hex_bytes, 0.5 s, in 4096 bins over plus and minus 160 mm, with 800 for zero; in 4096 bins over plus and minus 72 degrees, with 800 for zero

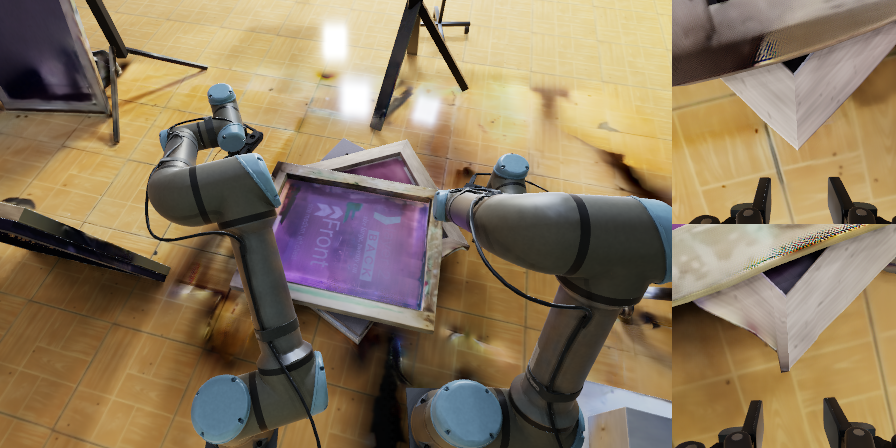R 410 1068 629, 0 100 -1, 47 1 88, 42. L -341 1072 918, 1 100 -1, -47 -1 -88, 42. Camera 1224, -2 85 53, 100 2 0

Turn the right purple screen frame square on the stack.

81180298180080080084981080097280080080084C
